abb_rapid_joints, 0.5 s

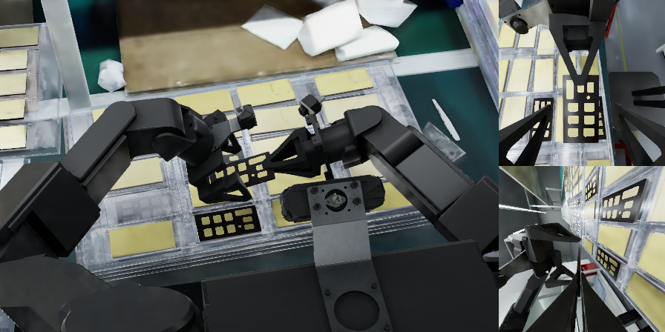R joints -35 19 38 -72 -110 -9 66, 476 -12 114, -3 96 -27, 0 -27 -96, 4. L joints 54 -26 -61 71 56 -52 -49, 470 38 112, 0 -64 -77, -100 -1 1, 95. Camera -355 150 1170, 62 -10 -78, -16 -99 0
T_ROB_R: MoveAbsJ [-35.0,19.4,38.0,-71.8,-110.3,-8.5,65.7], vmax, fine, tool0;
T_ROB_R: g_MoveTo 4.1;
T_ROB_L: MoveAbsJ [54.0,-25.7,-61.3,71.1,55.8,-52.4,-49.4], vmax, fine, tool0;
T_ROB_L: g_MoveTo 95.4;

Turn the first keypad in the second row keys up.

T_ROB_R: MoveAbsJ [-34.2,19.3,36.6,-72.0,-110.2,-8.2,66.1], vmax, fine, tool0;
T_ROB_R: g_MoveTo 0.0;
T_ROB_L: MoveAbsJ [54.0,-25.9,-61.2,71.1,55.8,-52.4,-49.4], vmax, fine, tool0;
T_ROB_L: g_MoveTo 95.9;
